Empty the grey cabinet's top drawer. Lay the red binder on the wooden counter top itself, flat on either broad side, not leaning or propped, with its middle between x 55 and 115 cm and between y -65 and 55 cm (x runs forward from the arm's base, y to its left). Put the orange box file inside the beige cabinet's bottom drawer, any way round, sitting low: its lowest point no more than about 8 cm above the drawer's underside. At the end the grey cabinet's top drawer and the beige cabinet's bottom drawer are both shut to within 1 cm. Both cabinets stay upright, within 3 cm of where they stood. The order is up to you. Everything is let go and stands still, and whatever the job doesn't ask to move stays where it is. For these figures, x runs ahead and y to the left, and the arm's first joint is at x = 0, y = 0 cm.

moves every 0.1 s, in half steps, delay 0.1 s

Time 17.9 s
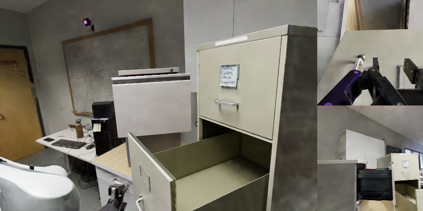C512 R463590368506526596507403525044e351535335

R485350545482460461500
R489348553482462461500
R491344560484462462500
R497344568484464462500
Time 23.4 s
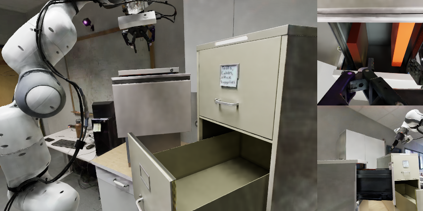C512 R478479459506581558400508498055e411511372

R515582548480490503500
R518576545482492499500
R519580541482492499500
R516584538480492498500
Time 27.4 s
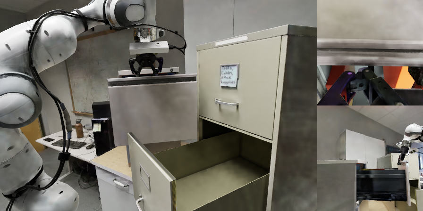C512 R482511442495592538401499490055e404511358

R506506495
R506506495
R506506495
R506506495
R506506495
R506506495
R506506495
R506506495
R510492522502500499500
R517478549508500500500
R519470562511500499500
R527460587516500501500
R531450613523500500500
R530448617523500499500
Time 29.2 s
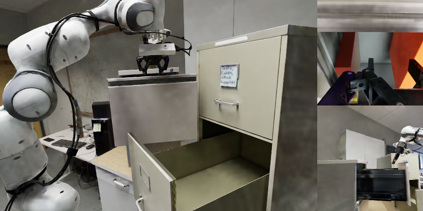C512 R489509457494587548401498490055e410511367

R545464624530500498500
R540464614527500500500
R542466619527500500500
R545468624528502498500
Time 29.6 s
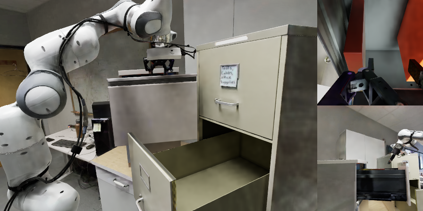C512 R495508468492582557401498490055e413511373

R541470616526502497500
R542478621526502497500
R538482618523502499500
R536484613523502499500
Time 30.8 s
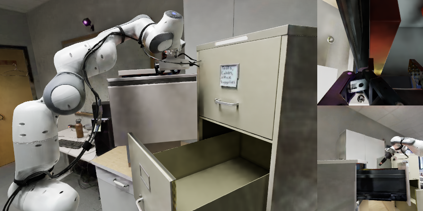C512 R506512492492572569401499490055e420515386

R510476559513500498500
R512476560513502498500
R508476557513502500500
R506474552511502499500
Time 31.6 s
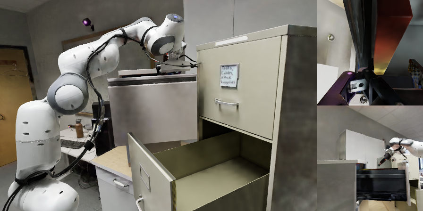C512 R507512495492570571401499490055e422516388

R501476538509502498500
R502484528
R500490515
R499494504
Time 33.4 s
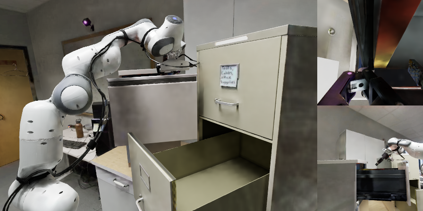C512 R507512502493568573400500490055e423517392

R498566514480500498500
R497556510482500497500
R489544503484500497500
R484532499488500497500
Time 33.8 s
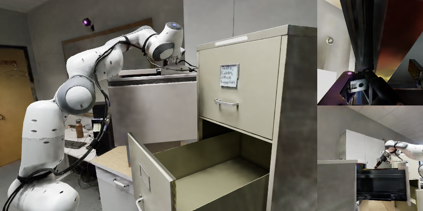C512 R507520505492573568401499490055e424518394

R482524497490500497500
R484522497494500498500
R487520496
R487522494
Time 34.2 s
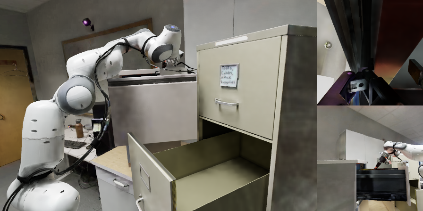C512 R505523506492576565401499489055e423518395

R485524495
R485522495
R485516494
R488512492
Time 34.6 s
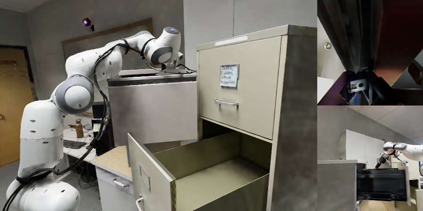C512 R505525507492576565401498490055e422517394

R490508491
R492506491
R494506492
R493506494
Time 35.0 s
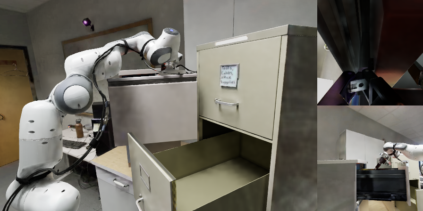C512 R504526506492576565401499490055e421517393

R495504494
R499502498
hold
hold
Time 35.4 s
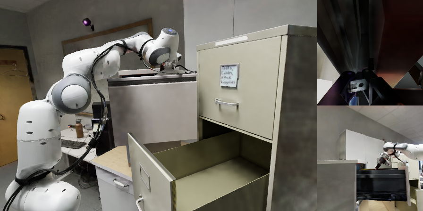C512 R503527506493576564401499490055e420516392

hold
hold
R504500501499500498460
R504500501499500498460
R502500501498500499460
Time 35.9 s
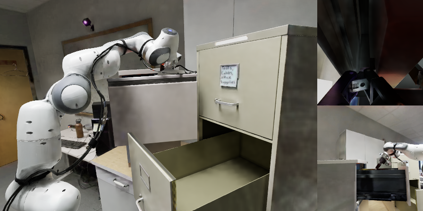C512 R503527506493576564401500490047e420516392

R501500502500500500460
R499500502500500500462
R499500502500500500464
R499500502500500500464
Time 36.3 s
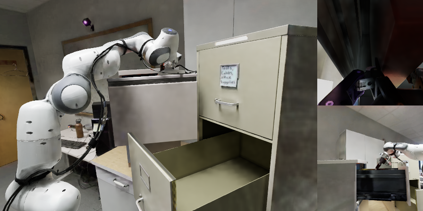C512 R504527505494576564400500490036e420516391

R499500502500500500464
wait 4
R489476486497500497490
R480452469493500494490
R466442444488502490490
R456434424488504490490
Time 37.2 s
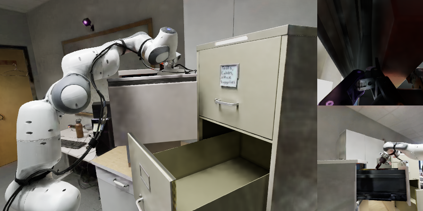C512 R503526504495578562401502490035e419516391

R452432415488504490490
R450432408495504490490
R447438405496502491490
R445444409500502492490
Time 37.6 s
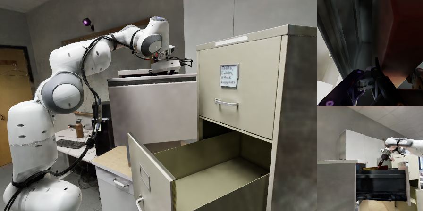C512 R498519494502583556401509490035e416513384

R431426409508498488490
R420406412517496484490
R407378427523496478490
R398360443527496472490
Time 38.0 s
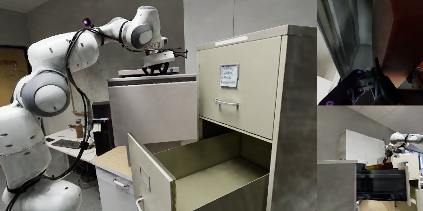C512 R491511483507583556402516489035e410511371

R391354460524498469490
R391354472520498468490
R392360479518500468490
R394364484516500467490
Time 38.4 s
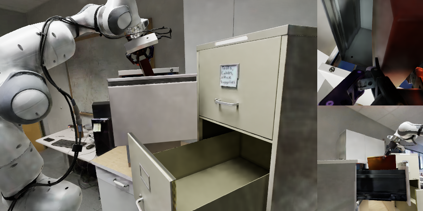C512 R475492476516576563406531488035e404511358

R394370484515502469490
R391374482515502471490
R399392483511502476490
R409410484509502482490
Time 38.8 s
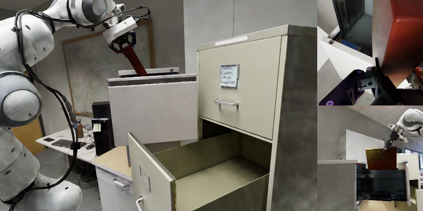C512 R458477474526570566411544488035e399511352

R423430484506502485490
R452446486505502489490
R460456486504504493490
R466462488504504493490
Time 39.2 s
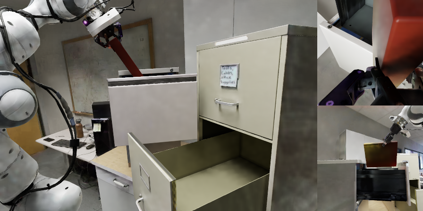C512 R446470473529567568414550487035e396512350

R466464488504504495490
R466464488504504495490
R470464489504504495490
R476464489504504495490
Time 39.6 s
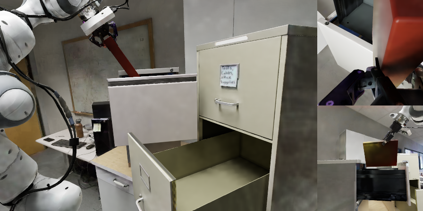C512 R440469472529567568415551486035e395512349

R482466491504504495490
R484466489504504495490
R484466489504504495490
R486466490504504495490
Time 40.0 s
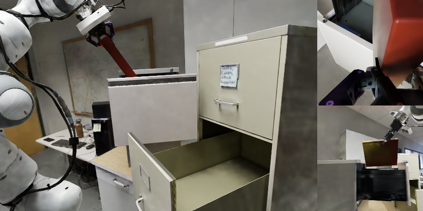C512 R437469472529567568415551486035e394512349

R490468491504506495490
R496468491506506495490
R500470492506506495490
R502470492505504497490
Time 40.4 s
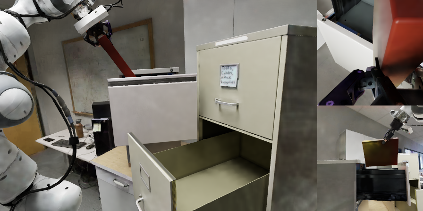C512 R435468472529567568416552486035e394512349

R502470492505504497490
R502474494503504497490
R501480496
R502490501
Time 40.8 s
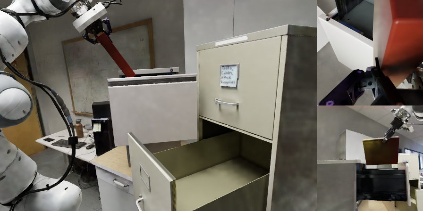C512 R435465470531565569416553488035e394512349

R503496505
R504500507
R502502507
R501502504
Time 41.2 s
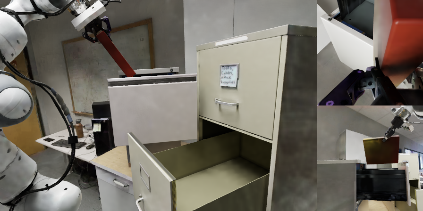C512 R435464470532565569416553488035e393512350

hold
hold
hold
hold
hold
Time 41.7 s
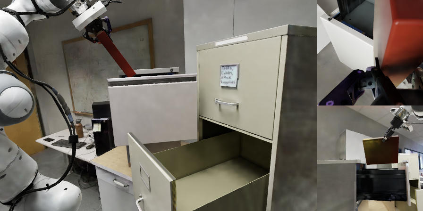C512 R436464471532565568416553488035e393512351

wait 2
R470504497
R439506495499498498490
R416506494
R406516495497496497490
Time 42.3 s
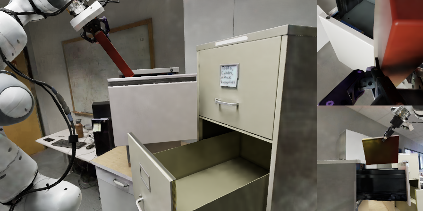C512 R431464471532566568416554488035e393512351

R406526495494496498490
R415534498492496498490
R425548507492498498490
R428558516492498498490
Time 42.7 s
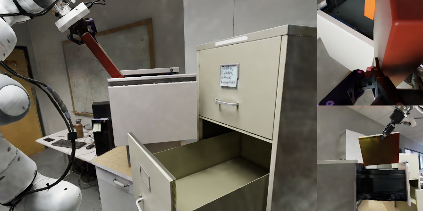C512 R416466471530567568417554484035e390513349

R436564519492498498490
R445572525490498497490
R451576532490498497490
R459576534493500496490
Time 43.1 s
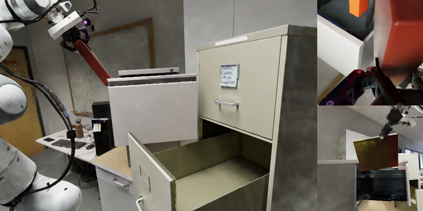C512 R405474475529571565418553479035e388513349

R465580540495500496490
R472580546495500494490
R476580547495498494490
R482582549496498493490
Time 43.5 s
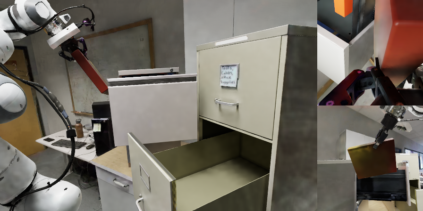C512 R399485481529574561418552476035e387513349

R483584551498498493490
R487582552498500493490
R489586551498500493490
R489588551498500491490
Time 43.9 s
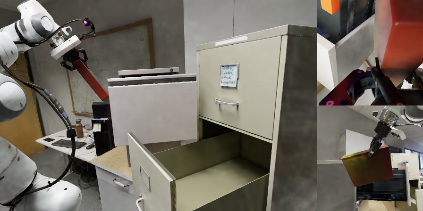C512 R395497488530575559420553473035e386513350

R492584550500500492490
R494586548500500492490
R495588546500500492490
R497586545500500492490
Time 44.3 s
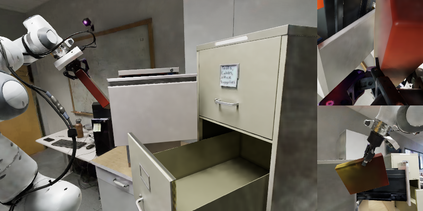C512 R392509496531576557421554471035e386513352

R497588545500500492490
R497590545502500492490
R496588541502500492490
R496590541502500492490
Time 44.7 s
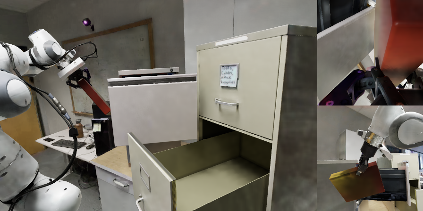C512 R390521503532576556423556469035e386512354

R497590539502500492490
R498588537502500492490
R498590537502498492490
R498590537502498492490
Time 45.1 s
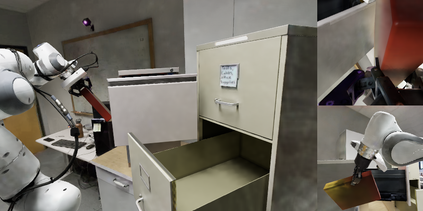C512 R388533510533576556424557468035e386512358

R498588535502498492490
R496590534504498493490
R496592534505498491490
R495590530505500491490
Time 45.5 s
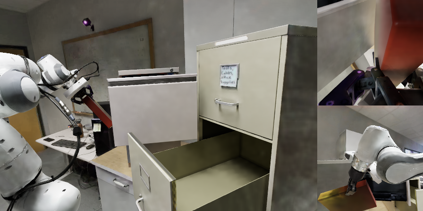C512 R386546516534575557426559467035e386511362

R495592530505500491490
R494594527504498493490
R494592527504498493490
R495594526505498491490
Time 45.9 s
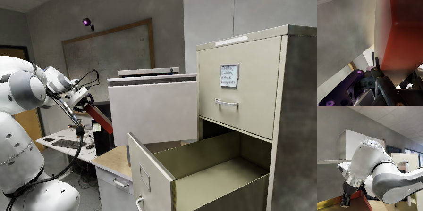C512 R383559522536573558428561467035e387511368

R495594524505498491490
R494592521505496491490
R492594521505496491490
R491596518507496490490
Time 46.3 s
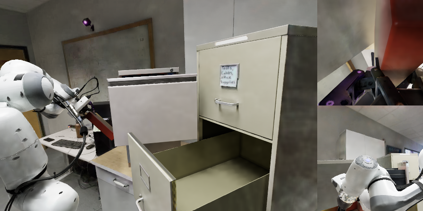C512 R381572527538571560431564467035e388511375

R491594516507498490490
R488596513507496490490
R486598513506496487490
R486594511506496487490
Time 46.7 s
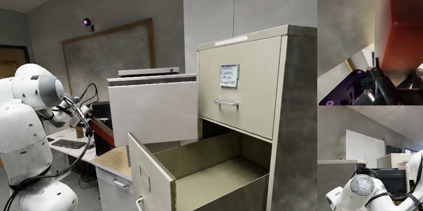C512 R379585531540567563434569469035e392512383

R485596508506498485490
R488598505507500483490
R487592502508502481490
R483592501509502478490
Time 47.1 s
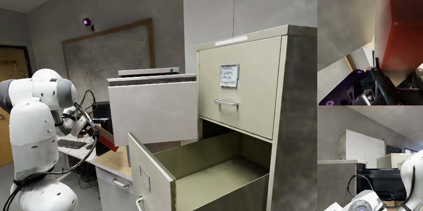C512 R377598535543562566439573471035e396514394

R479592502510502474490
R478584504510500472490
R477586506511502470490
R479588506512502466490
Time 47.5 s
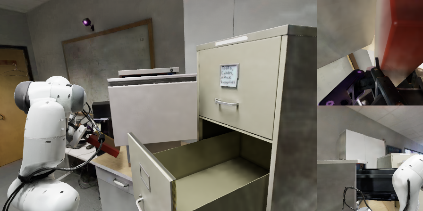C512 R374612536549553569446581476035e399519405

R482582505512502468490
R482586503513502464490
R484586504514502460490
R489578503514502460490
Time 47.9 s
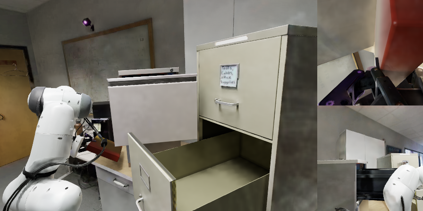C512 R372625538557542571457588483035e398527419

R491580504514502458490
R495582503513502456490
R497570503512500458490
R499572504512500458490
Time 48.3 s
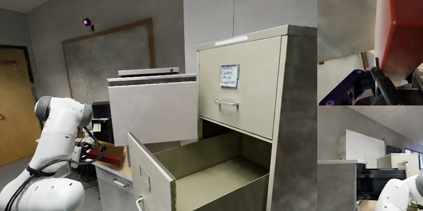C512 R372639540564527572472595490035e393540431

R503570505515502456490
R505562504515502456490
R502556501511502464490
R496546499508500471490
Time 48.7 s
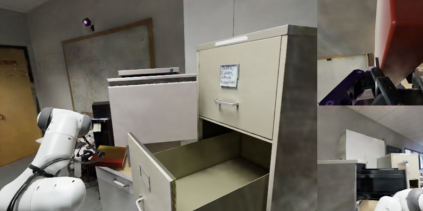C512 R373651542568512572487599496035e386553439

R495530496507500477490
R495518496504498480490
R494510492503498484490
R495510488500498485490
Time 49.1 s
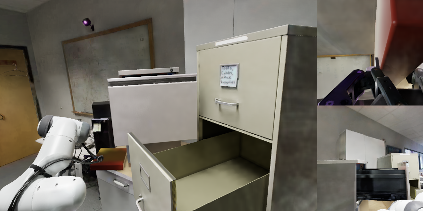C512 R373658543570504572495600500035e382562442

R496512486500498487490
R494514484499498489490
R494518484498498491490
R494522484498498491490
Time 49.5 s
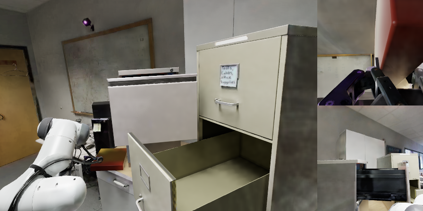C512 R373659544570502571497600501035e381565443

R494520484498498493490
R494518484498498493490
R495516482498496493490
R495514482497496495490
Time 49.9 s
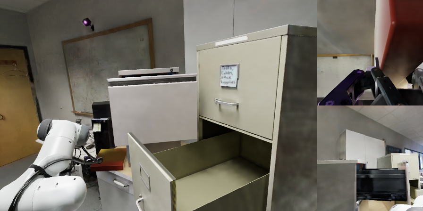C512 R373660544570501571498600501035e380566443

R495514482495496494490
R495512482497496495490
R495512482497498495490
R494508484
